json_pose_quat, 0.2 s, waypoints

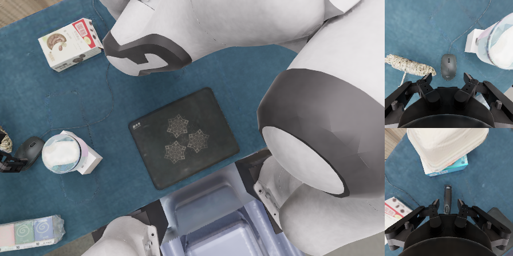R 519 -35 93, 7 -8 -99, -70 -71 1, 51. L 350 434 86, 0 0 -100, -81 -59 0, 85. Camera 156 -29 799, 10 -3 -99, -37 -93 -1
{"right": {"position": [0.519, -0.035, 0.093], "rotation": [0.023, 0.925, -0.378, 0.047], "gripper": 0.051}, "left": {"position": [0.350, 0.434, 0.086], "rotation": [0.001, -0.892, 0.453, -0.002], "gripper": 0.085}}

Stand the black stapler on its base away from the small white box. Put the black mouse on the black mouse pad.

{"right": {"position": [0.533, -0.045, 0.058], "rotation": [0.024, 0.921, -0.385, 0.047]}, "left": {"position": [0.352, 0.428, 0.070], "rotation": [0.001, -0.887, 0.462, -0.002]}}
